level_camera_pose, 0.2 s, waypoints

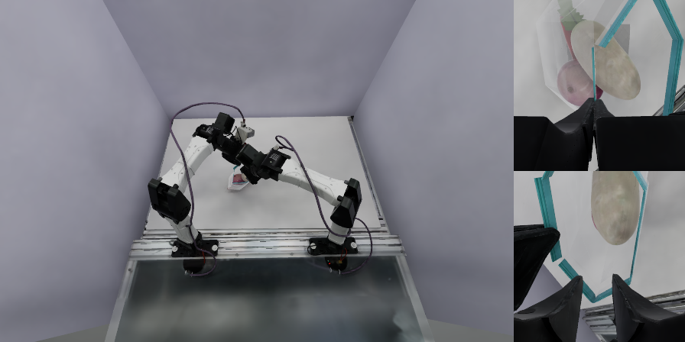R -58 731 410, -22 82 52, 61 53 -59, 28. L -94 743 474, 46 86 21, 70 -21 -69, 1. Camera 951, -2 87 50, 100 2 0
R485683352478582552561553441028 L477686368546586521570479431001

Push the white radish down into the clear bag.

R486688355483585550563549439028 L477686368546586521570479431000
